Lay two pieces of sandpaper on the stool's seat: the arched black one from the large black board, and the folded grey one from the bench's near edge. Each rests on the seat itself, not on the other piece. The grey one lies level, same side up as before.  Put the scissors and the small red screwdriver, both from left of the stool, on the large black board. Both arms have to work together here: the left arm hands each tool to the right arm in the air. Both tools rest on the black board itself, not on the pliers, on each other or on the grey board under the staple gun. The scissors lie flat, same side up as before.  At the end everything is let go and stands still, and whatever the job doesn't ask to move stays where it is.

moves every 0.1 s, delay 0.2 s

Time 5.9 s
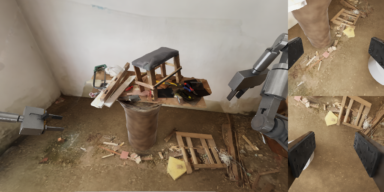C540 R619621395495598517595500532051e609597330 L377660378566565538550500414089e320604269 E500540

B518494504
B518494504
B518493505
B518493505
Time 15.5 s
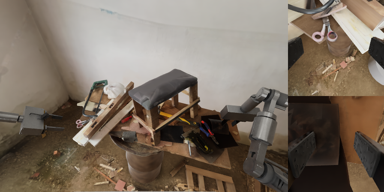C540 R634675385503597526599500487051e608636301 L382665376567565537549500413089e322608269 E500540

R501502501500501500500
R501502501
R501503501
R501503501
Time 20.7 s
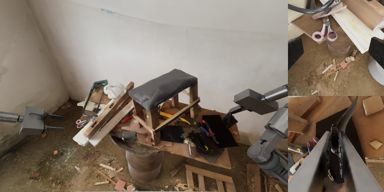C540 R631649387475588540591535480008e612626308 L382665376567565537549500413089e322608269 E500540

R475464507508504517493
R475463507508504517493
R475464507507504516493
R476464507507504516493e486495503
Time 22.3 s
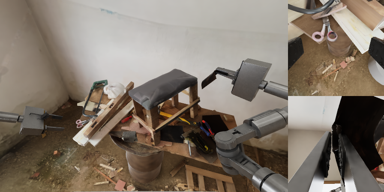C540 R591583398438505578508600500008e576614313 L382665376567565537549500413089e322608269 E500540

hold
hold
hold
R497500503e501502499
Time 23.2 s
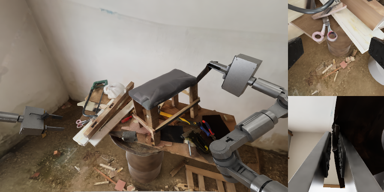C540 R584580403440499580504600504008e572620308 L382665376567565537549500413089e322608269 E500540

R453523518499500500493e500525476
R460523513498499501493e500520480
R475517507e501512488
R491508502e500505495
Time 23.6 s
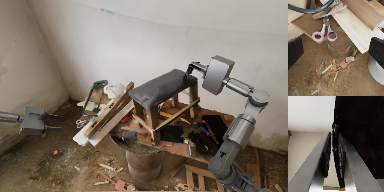C540 R563587413440498580503600504008e572631298 L382665376567565537549500413089e322608269 E500540

R498502500
hold
hold
hold
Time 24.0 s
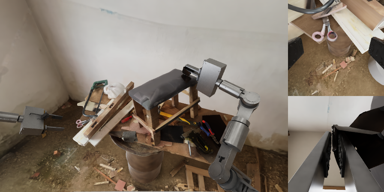C540 R559591414439499580503600503008e572634295 L382665376567565537549500413089e322608269 E500540

R500504500
R501507500
R501508500
R500507499e513511493
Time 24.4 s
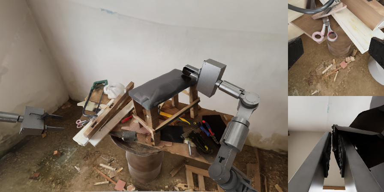C540 R559592414439499580503600503008e573635295 L382665376567565537549500413089e322608269 E500540

R500505499499500501493e516512494
R501506500
R501505500
R500505500
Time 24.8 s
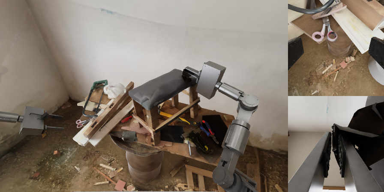C540 R560594414440499580502600502008e577638293 L382665376567565537549500413089e322608269 E500540

R500504500e510507495
R500504500e512508495
R501505499
R500504499
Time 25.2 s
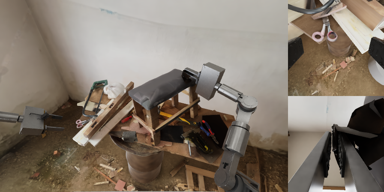C540 R560596414440499580502600503008e578639292 L382665376567565537549500413089e322608269 E500540

R500505500
R500505500e508505496
R500505500e509505496
R501506500
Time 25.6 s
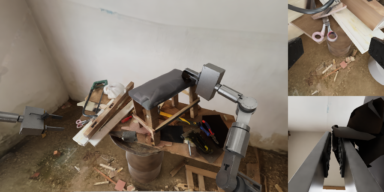C540 R560596414439498580501600503008e580641291 L382665376567565537549500413089e322608269 E500540

R501506500
R500507500
R500507500
R500507500e507504496
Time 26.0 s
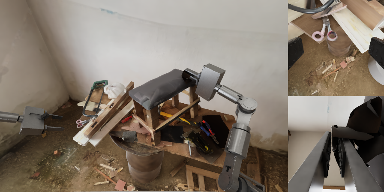C540 R560596414439497580501600504008e582642290 L382665376567565537549500413089e322608269 E500540

R500507500e508505496
R501507501
R500506501
R500506500
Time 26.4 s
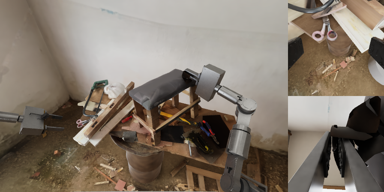C540 R560596414439496580500600505008e584643289 L382665376567565537549500413089e322608269 E500540

R500506500
R500505500
R500505501
R500506501
R500506500
R501505499499501499535
R502504499499501499535
R502501497499500499519
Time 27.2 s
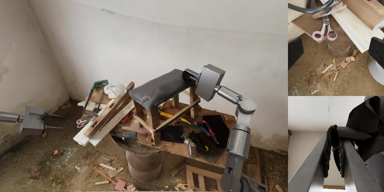C540 R560598414440497580500600504016e584643289 L382665376567565537549500413089e322608269 E500540

R503498495
R508492489
R513486483
R508490489
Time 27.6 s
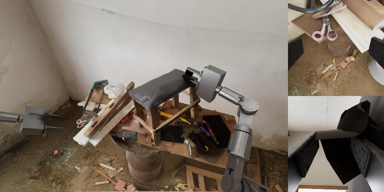C540 R561598413440499580502600503042e584643289 L382665376567565537549500413089e322608269 E500540

R502498498
hold
hold
hold
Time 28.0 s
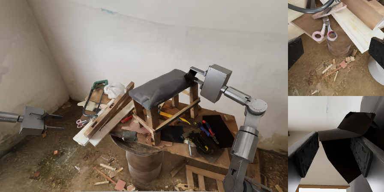C540 R564595408440500580502600502042e586644288 L382665376567565537549500413089e322608270 E500540

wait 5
L504510510499500501500e508505510
L514531530498499503500e526515533
L528542544497500506500e541518550
L529531536497501506500e536510544
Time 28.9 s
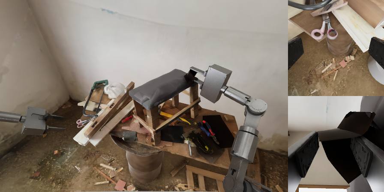C540 R564595408440500580502600502042e586644288 L382667377566565536548499413089e323609271 E500540

L516510517e517502521
L504500504
hold
hold
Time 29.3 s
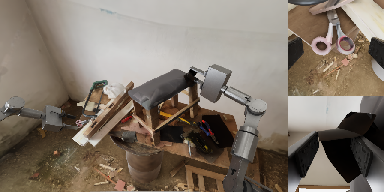C540 R564595408440500580502600502042e586644288 L392680390562571533547499412089e336614286 E500540

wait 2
L501502502
L502505504
L502504504
L504504503501501500500
L503504503
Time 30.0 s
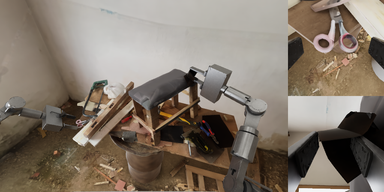C540 R564595408440500580502600502042e586644288 L391681391562571533548499413089e337614287 E500540

L502504503
L502503503
L502503503
L502503502
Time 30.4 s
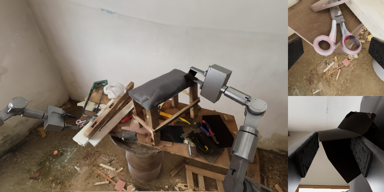C540 R564595408440500580502600502042e586644288 L393683392562571533548500412089e338615288 E500540

L502502501
L502502501
L501503502
L501503502
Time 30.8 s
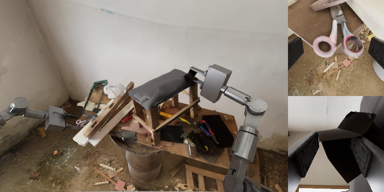C540 R564595408440500580502600502042e586644288 L393684393562571533548500412089e340616289 E500540

hold
L501501500
L501502500
L501503501
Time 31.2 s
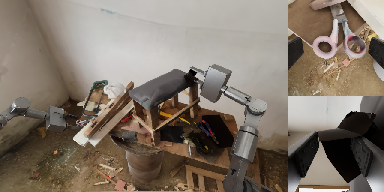C540 R564595408440500580502600502042e586644288 L394685393562571533548500412089e340616290 E500540

L501503501
L502503500
L501503500
L501502501
hold
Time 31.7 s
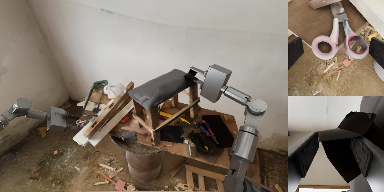C540 R564595408440500580502600502042e586644288 L394686394562571534548500412089e341616290 E500540

hold
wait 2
R498496502
R496493504499500500500
R492491507497500498500
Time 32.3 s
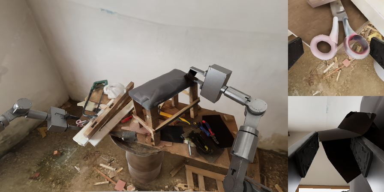C540 R564595409440500580502600502042e586644289 L394687394562571533548500412089e342617290 E500540

R490489509496500497500
R489493510496500497500
R489497510497500497500
R490499508497500497500
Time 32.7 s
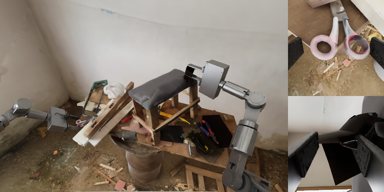C540 R562593411440504580504600498042e586641293 L394687394562571533548500412089e342617290 E500540

R492500507497500498500
R492499507497500498500
R493499506497500498500
R493500505498500498500
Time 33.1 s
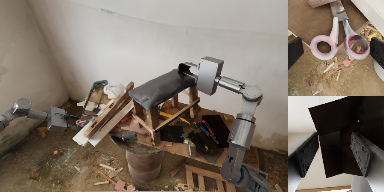C540 R557592415440511580509599492042e585637297 L394687394562571533548500412089e342617290 E500540

R494500505498500498500
R494500505e505495506
R495499504498500499500e505496506
R498500503
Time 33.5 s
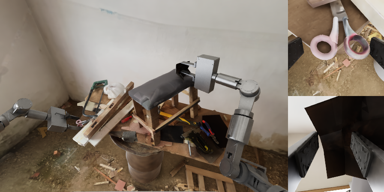C540 R555592417441515579511599489042e585634300 L394687394562571533548500412089e342617290 E500540

R497499503499500499500
R497500503
R497500503499500499500
R497500503498500499500
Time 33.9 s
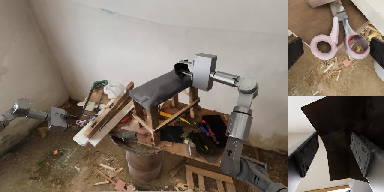C540 R552592419441518579513598487042e586633302 L394687394562571533548500412089e342617290 E500540

R497499502
R497499502
R498500502499500499500
R498500502
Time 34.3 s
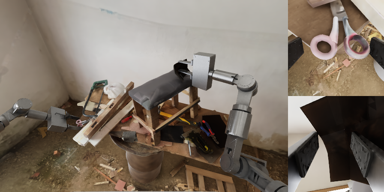C540 R551592420441520578514598485042e586632303 L394687394562571533548500412089e342617290 E500540

R497499502
R497499502499500499500
R497500502e505497504
R498499502499500500500
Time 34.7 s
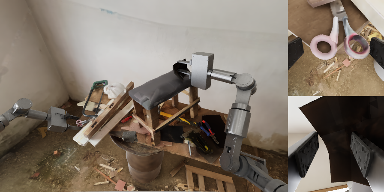C540 R550592421441522578515598484042e585631304 L394687394562571533548500412089e342617290 E500540

R499500503499500500500
R498500502499500499500
R498499501
hold
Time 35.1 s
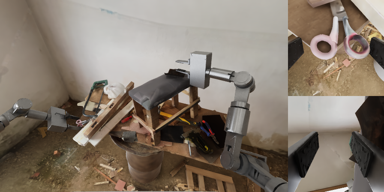C540 R549592421441523577516597483042e586630305 L394687394562571533548500412089e342617290 E500540

hold
hold
hold
hold
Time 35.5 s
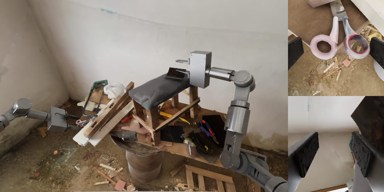C540 R549592422442524578516597483042e586629305 L394687394562571533548500412089e342617290 E500540

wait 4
R504499496
R509497492501500501500
R510497490502500502500
R506499493
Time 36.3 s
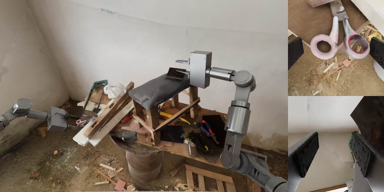C540 R549592421441524577517597482042e586629305 L394687394562571533548500412089e342617290 E500540

R506499494
R509497492501500501500
R509497491502500501500
R508498492
